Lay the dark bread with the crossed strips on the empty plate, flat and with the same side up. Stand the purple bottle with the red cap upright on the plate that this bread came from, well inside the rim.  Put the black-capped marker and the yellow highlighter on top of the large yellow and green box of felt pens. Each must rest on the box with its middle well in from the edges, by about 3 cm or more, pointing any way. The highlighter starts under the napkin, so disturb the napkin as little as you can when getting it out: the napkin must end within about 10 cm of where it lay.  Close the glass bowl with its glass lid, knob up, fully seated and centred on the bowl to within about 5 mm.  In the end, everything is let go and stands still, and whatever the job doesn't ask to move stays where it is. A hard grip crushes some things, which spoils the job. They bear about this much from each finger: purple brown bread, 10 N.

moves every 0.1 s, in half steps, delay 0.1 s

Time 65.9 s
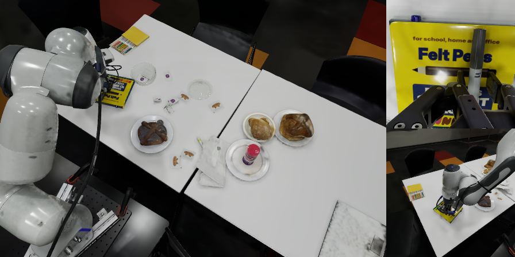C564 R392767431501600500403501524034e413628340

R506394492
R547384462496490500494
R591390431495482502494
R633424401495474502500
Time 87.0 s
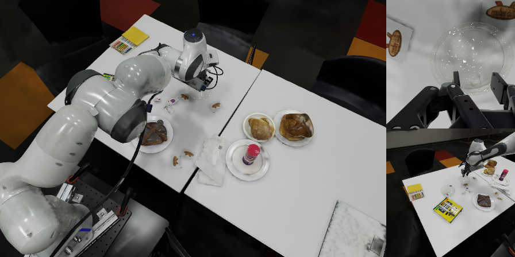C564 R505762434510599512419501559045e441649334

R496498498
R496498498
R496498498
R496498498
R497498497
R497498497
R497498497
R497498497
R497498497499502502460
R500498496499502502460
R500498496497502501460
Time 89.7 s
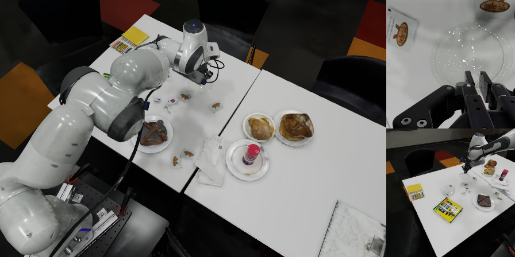C564 R505750436510599512420501560016e439643332

R349432517497464501490
R324474517497456501490
R316500518498454499490
R327510521501456498490
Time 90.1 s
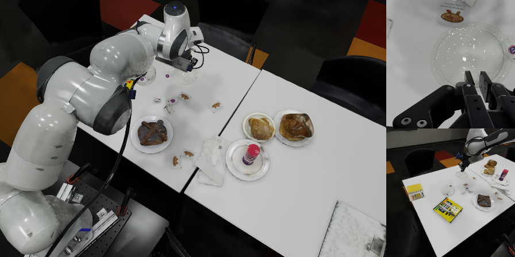C564 R483739440506599513412500547016e433631330

R341510520502460496490
R366508518503470497490
R385506519504478495490
R419502515506488496490
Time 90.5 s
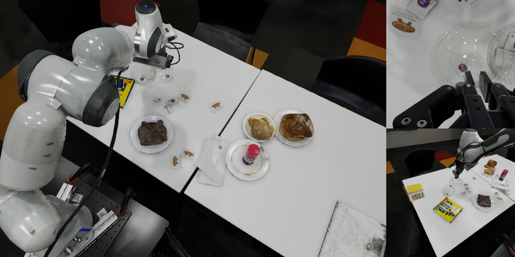C564 R458741443504599512405500531016e426626331

R444500513506494496490
R474496508505498498490
R495494507
R506492507505502498490
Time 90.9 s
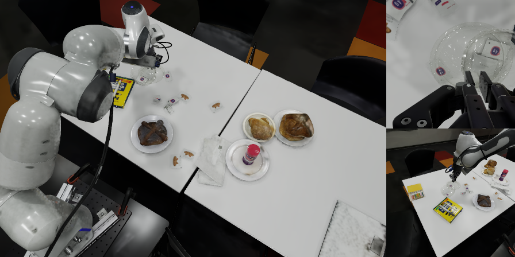C564 R448743444503599512404500527016e423625332

R505492509506502496490
R505492509506502496490
R507494505
R505496502
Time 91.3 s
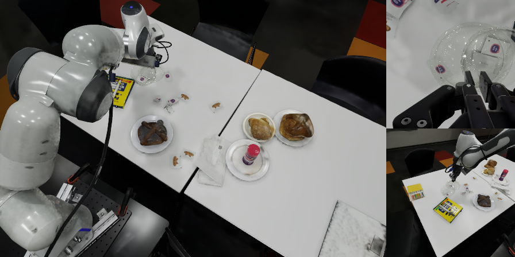C564 R448742445504599514404500527016e423624332

R504498502
hold
hold
hold
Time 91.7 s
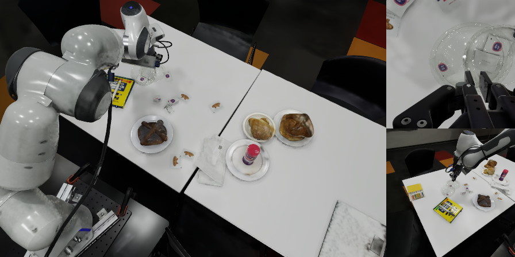C564 R449742445505599515404501528016e423624332

hold
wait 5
R489500506
R477500512
R456502520
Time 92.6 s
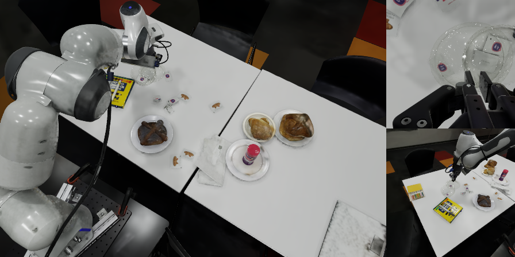C564 R448742445505599515404501528016e422624332

R445502526
R444504528
R455512524
R469518521
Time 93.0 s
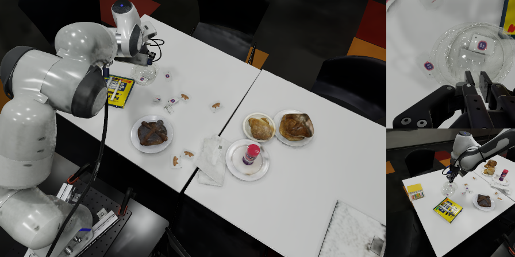C564 R440742448505599515404501527016e420624334

R481524518
R494528515
R499532513
R503534514
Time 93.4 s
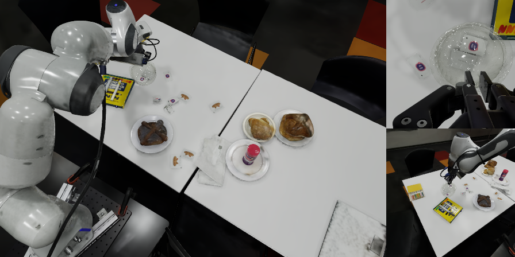C564 R436743449506599514404502527016e418624335

R503536514
R503536514
R500530515
R500522515
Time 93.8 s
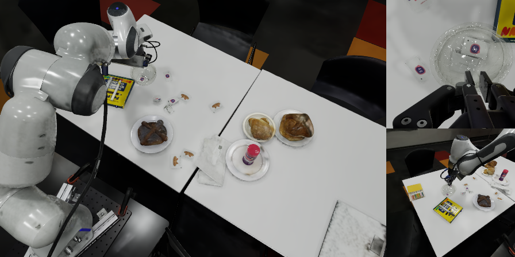C564 R437746449506599514404502527016e418625336

R499516517
R499512517
R502512516
R502512516
R503512514
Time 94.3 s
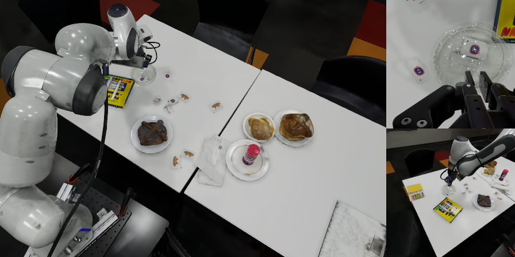C564 R437747449506599515404501528016e419626336

R501512512
R501508507
R500502504
hold
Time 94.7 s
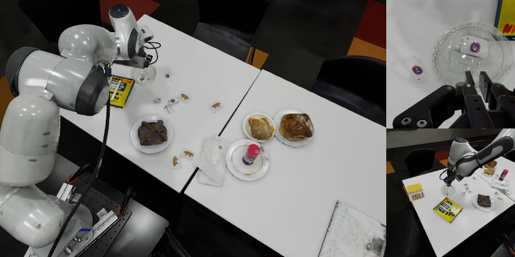C564 R437749451505599515404501528016e419628337

R499496497
R499496497
R498498495
R498498495
R498498495
R500498496
R500498496
R500498496
R500498496497500501526
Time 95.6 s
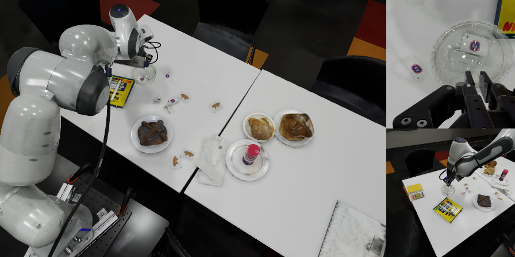C564 R437749451505599515404501528016e419629338

R500498496497500501526
R500498496497500501526
R500498496497500501517
R498498495499498502508
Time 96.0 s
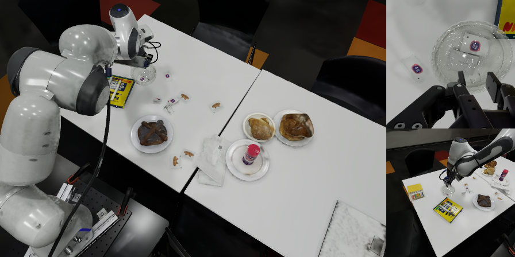C564 R437749451505599515404501528042e419629338

R499498497
hold
hold
hold
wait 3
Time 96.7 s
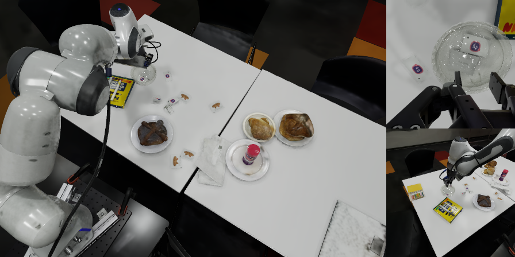C564 R437748451505599514404501528041e419628337

R497492497
R496482494
R494450489
R494422484
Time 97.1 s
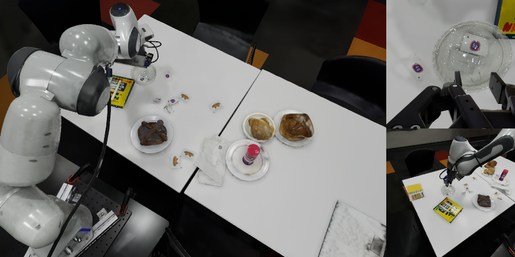C564 R437747451505599515404501527041e419627337

R490392472
R488372462
R485374450
R484382441
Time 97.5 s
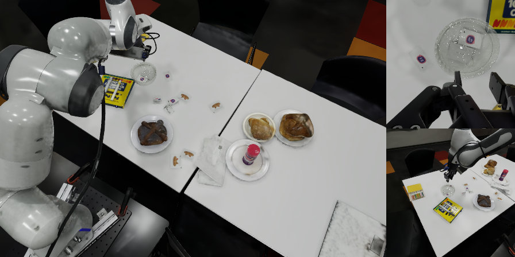C564 R436732450504599515404500527041e418620331

R486414446
R490442454
R494472469
R495492481
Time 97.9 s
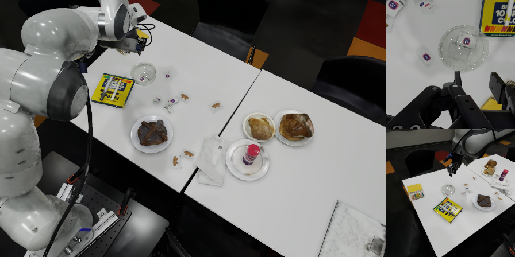C564 R435718444505599515404501526041e414612324

R498500490
R498502495
hold
hold
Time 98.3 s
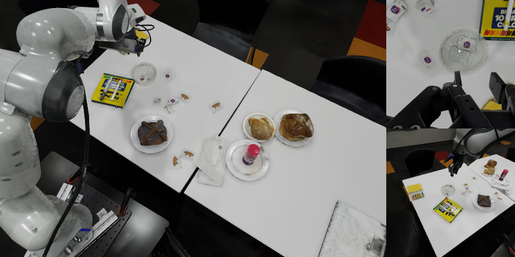C564 R434718442505599514404501526041e413610322

hold
hold
hold
hold
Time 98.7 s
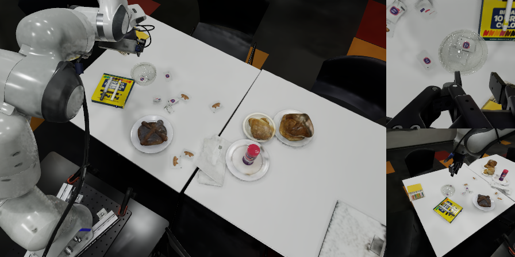C564 R434718441504599514404500527041e413610322

hold
hold
hold
hold
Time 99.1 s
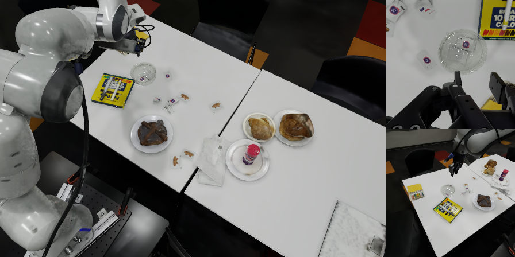C564 R434718441504599514404500527041e413610322

hold
hold
hold
hold
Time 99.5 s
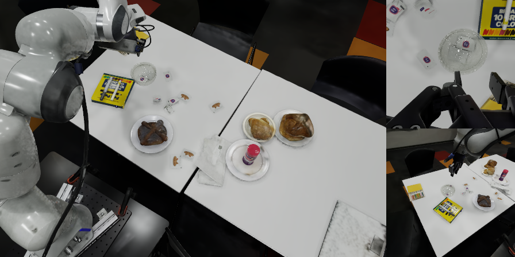C564 R434718442504599515404500527041e413610322

hold
hold
hold
hold
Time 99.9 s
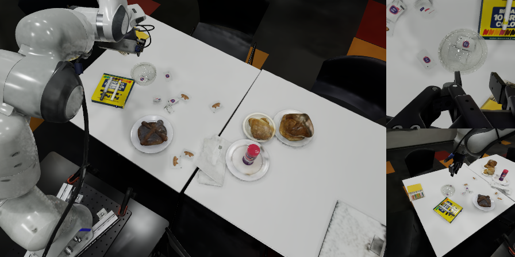C564 R434718442504599515404500527041e413610322

hold
hold
hold
hold
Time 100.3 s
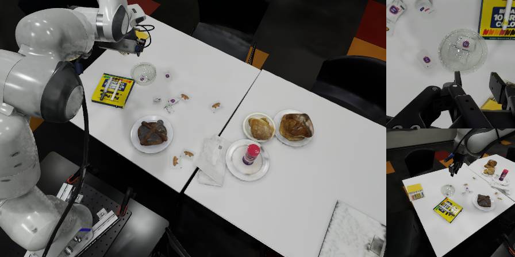C564 R434718442504599515404500527041e413610322

done
